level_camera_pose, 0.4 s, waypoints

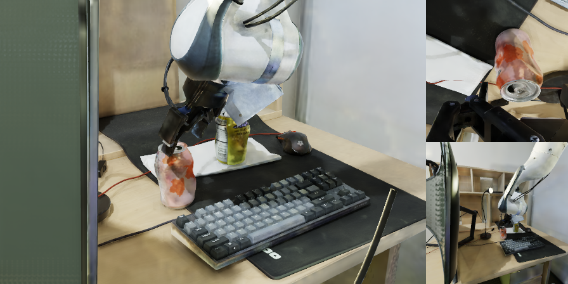R -56 354 882, -35 89 29, -56 6 -83, 88. Camera 484, 0 37 93, 100 0 0
R486589471465589529444506417088

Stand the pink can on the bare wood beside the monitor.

R482596475464588532444507418088
